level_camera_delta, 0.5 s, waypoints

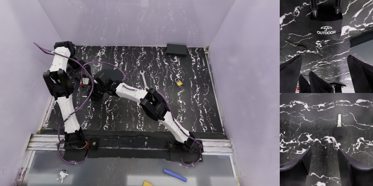R -305 853 417, -85 53 0, 2 3 100, 46. L -375 850 557, 11 99 -8, 67 -1 74, 78. Camera 929, 0 89 46, 100 0 0

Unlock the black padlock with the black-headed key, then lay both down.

R540467481504499504501 L501492495500500500501
